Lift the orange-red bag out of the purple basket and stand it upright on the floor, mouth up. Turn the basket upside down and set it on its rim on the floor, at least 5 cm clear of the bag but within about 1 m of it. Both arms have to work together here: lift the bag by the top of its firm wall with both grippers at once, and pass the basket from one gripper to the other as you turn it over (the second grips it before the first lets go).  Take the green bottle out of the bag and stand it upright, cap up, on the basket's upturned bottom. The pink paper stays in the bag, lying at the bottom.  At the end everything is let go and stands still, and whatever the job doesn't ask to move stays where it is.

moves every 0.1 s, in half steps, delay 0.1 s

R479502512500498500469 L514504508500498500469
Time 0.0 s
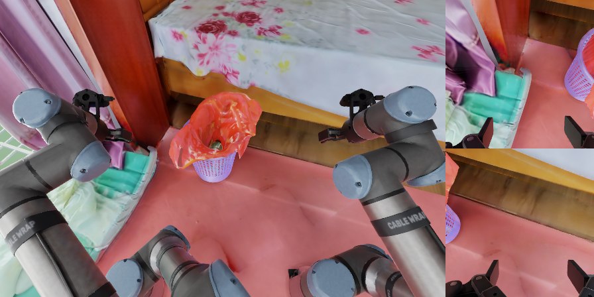C552 R592645372500589546600499502088 L413641370499588548600501500088

R456506524498496501469 L529506516497494499469
R410512549497492499469 L558514532495488498469
R370516571496488500490 L583522548492482498490
R339518588496484500481 L605528559492478498482
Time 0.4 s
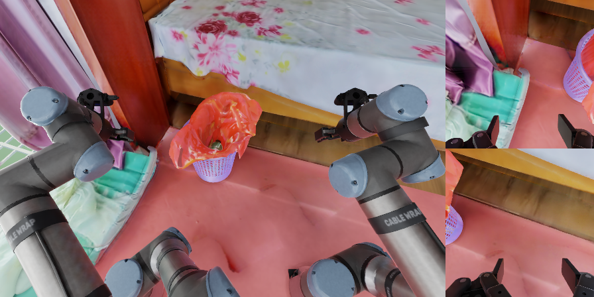C552 R585646375499589545600499505063 L417642372498589546600501503060

R318522597495482498495 L618530566492476498500
R308524603493482499500 L624532569490474499500
R301524604493482499500 L630530570490474499500
R300524605493482499500 L631530572490474499500
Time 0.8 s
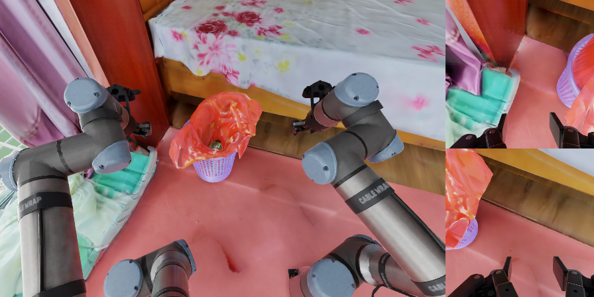C552 R564649387496590542599499512057 L431646380495591542599500513057

R298526606494482501500 L632530571490474499500
R298526606494482501500 L632530571492474498500
R298526606494482501500 L633530573492474498500
R312524598494482501500 L623528567492476498500
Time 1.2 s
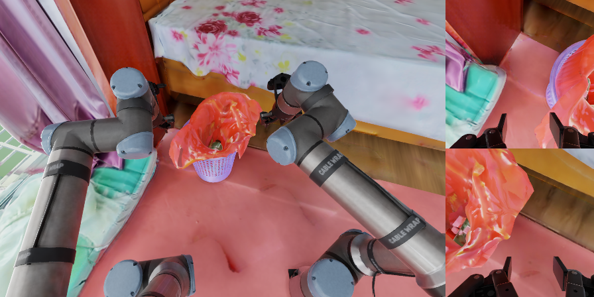C552 R540652400493592539598499520057 L447650388491592537597500524057

R326522590496484500500 L614526563492478498500
R355518577496486500500 L595522553493482499500
R378516564497488499500 L580520543495484498500
R415512544497492499500 L555514529496490500500
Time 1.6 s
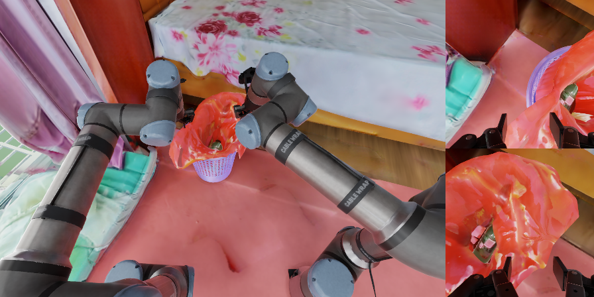C552 R520654410490592537597500526057 L460653395489594533595500532057

R445508528 L536510519497492499500
R470504516 L519504510
R484502509 L510502506
R493500504 L504500503
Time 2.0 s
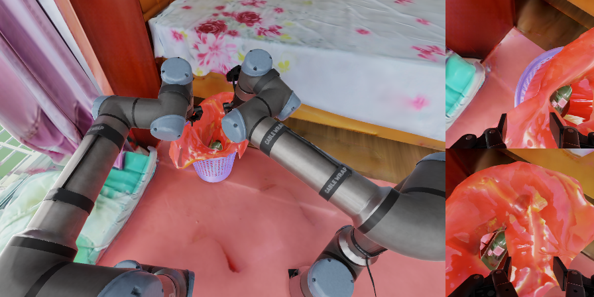C552 R514655414490593536596500528057 L464654397488594532594500535057

hold
hold
hold
hold
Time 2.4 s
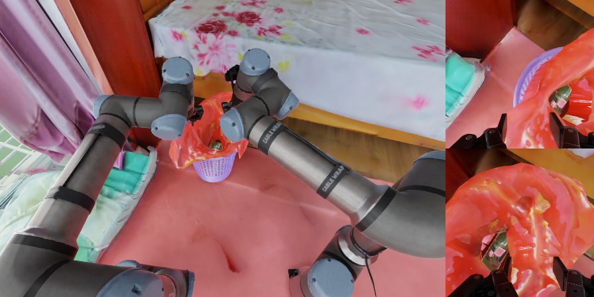C552 R513655414490593536596500528057 L464654398488594532593500535057

hold
R500514504 L498516505
R499528510 L497530511
R495554521 L493556520
R494578531 L489580526
R493586533 L489586529
R493588533 L489588529
